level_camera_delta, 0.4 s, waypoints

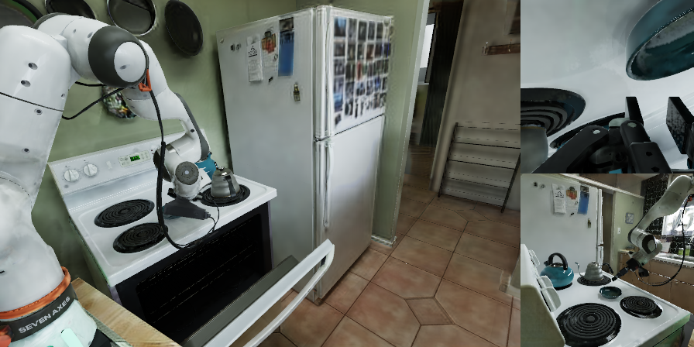R -350 476 951, -33 61 72, -93 -34 -13, 25. Camera 545, -3 37 93, 100 8 0

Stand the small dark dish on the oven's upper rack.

R493548514500500500501
